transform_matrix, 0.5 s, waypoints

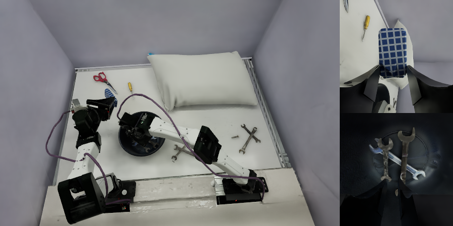R 218 163 54, 16 24 -96, 82 -57 0, 22. L 368 311 192, 96 -13 -23, 19 -25 95, 52. Camera -111 41 969, 47 -1 -88, -3 -100 -1
right matrix: 0.549 0.821 0.159 0.218 0.786 -0.572 0.235 0.163 0.284 -0.005 -0.959 0.054; gripper: 0.022
left matrix: 0.179 0.194 0.965 0.368 0.959 -0.252 -0.128 0.311 0.218 0.948 -0.231 0.192; gripper: 0.052

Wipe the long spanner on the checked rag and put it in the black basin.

right matrix: 0.691 0.685 0.228 0.220 0.652 -0.728 0.212 0.109 0.312 0.002 -0.950 0.153; gripper: 0.039
left matrix: 0.178 0.194 0.965 0.368 0.960 -0.252 -0.127 0.312 0.218 0.948 -0.231 0.192; gripper: 0.012
